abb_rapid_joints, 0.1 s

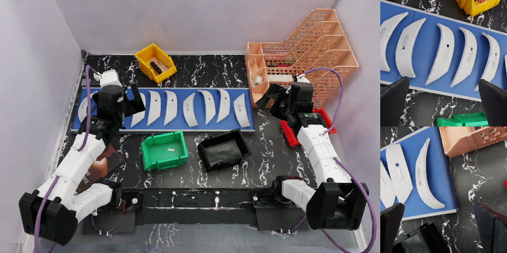R joints -2 59 43 -23 -5 25, 307 -284 173, 78 5 -62, -23 -91 -36, 88. L joints -18 56 47 -22 -19 -23, 306 249 210, 87 7 -49, 18 -97 18, 89. Camera -203 36 946, 49 -2 -87, -2 -100 1
T_ROB_R: MoveAbsJ [-1.8,59.5,43.1,-22.7,-4.7,24.9], vmax, fine, tool0;
T_ROB_R: g_MoveTo 88.2;
T_ROB_L: MoveAbsJ [-17.6,55.9,46.6,-22.3,-19.1,-22.6], vmax, fine, tool0;
T_ROB_L: g_MoveTo 88.7;

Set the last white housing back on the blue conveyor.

T_ROB_R: MoveAbsJ [-2.5,57.9,43.8,-21.7,-2.5,23.5], vmax, fine, tool0;
T_ROB_R: g_MoveTo 89.3;
T_ROB_L: g_MoveTo 89.0;
